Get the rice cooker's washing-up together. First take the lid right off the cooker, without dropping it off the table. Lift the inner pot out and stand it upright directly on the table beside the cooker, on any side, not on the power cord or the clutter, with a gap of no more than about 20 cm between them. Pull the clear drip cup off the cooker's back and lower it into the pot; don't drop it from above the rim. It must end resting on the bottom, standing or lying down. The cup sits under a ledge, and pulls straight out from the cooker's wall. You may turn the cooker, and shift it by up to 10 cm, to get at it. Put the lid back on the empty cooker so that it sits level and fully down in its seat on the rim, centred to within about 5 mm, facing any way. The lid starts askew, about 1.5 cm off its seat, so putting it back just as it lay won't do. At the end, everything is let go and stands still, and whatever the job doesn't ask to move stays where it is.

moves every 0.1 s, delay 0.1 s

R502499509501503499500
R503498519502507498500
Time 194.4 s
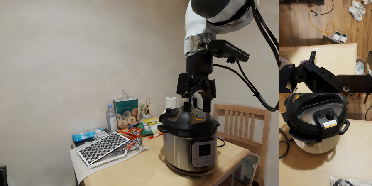C509 R542535351488597477418477448088e625445277

R506496539504514497500
R509494556505520495500
R512493574507526493500
R513493585507529492500
R512495592508532491500
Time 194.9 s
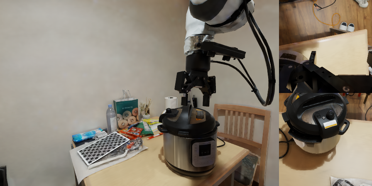C509 R546533368488598486407484468088e621444281

R512497595508533491500
R511501596508533491493
R511504596508533491493
R511507596508533491487
R511509596508533491493
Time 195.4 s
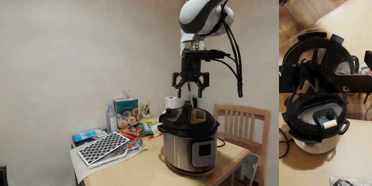C509 R552533397495600498400495503080e612444294

R510509588507530492490
R508509581506528493500
R506507564505522494494
R504505551504517495500
R502502532503510497500
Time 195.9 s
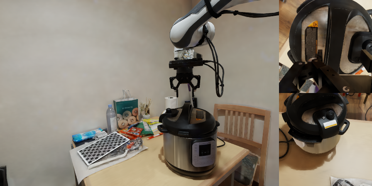C509 R556537426505600506407502538066e604448313

R501499519502506498500
R501497510501503498500
R502496506501502498500
R503497503
R503498502
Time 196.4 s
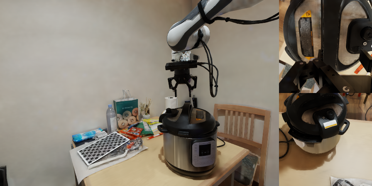C509 R556537430505600508409502541066e602450317

R503499501
hold
hold
hold
hold
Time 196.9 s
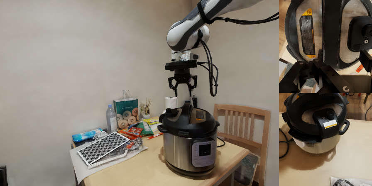C509 R557536431507599508409503542066e602450317

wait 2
R502508495
R505515490500501501500
R507523488
R508529488
R506531492
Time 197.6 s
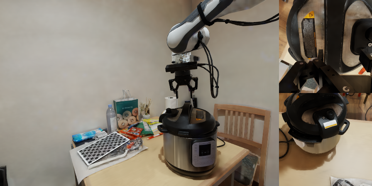C509 R558540429508600506410505543066e602450318

R505532495503500502500
R504530498503500502500
R504528499503500502500
R503520500503500502500
R502512500502500502500
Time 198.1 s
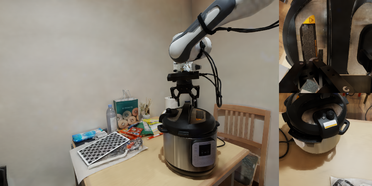C509 R559550428508600506410505543066e601450318

R502506500502500502460
R501503500503500502460
R501502500503500502460
R501502500503500502460
R502502498502500501460
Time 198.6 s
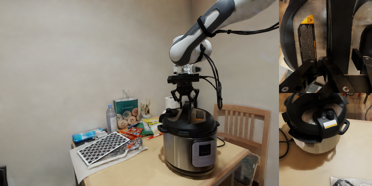C509 R559552428508600506410504543036e601451319

R499501497502500501469
R499500496501500501471
R499500496500500501471
R499500496500500500471
R499500496
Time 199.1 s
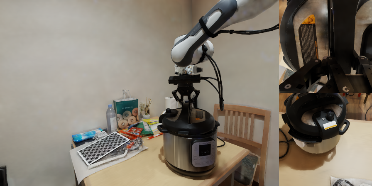C509 R560552429506599509410502543030e602450318

R499500496
R499500496
R499500496
R499488496
R499476496
R503457499498497500490
R507439503498494500490
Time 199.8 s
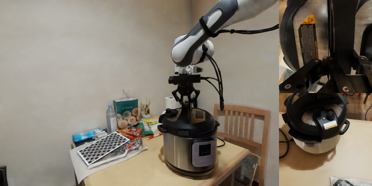C509 R559551428507599508410502543030e602450317

R517438513499486500490
R525443524499479501490
R532457533500474502490
R537469538499472502490
R537476540499471501490
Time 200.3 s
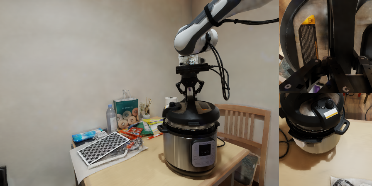C509 R566541429507600507403505525030e605449315

R534479541499471501490
R531480543499471501490
R530481544499470501490
R530481545499470501490
R531480546499470502490
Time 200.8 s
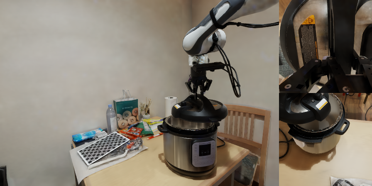C509 R580541437505600506401505490030e607450319

R532480546499470502490
R533480546499470502490
R533480546500470501490
R533480546500470501490
R533481546500470501490
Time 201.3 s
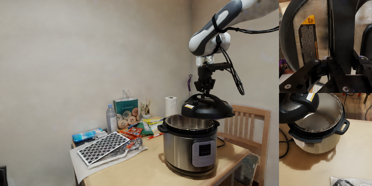C509 R593542446503600504410504456030e608453326

R534481546499470501490
R534481546499470501490
R535481546499470502490
R534482546500470502490
R534482546500470502490
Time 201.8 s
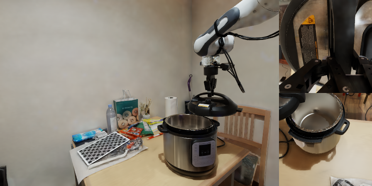C509 R606542455502600502432503427030e610458335

R534483545500470502490
R534483545500469502490
R534487545500469502490
R535492545500469502490
R529506540500475502490
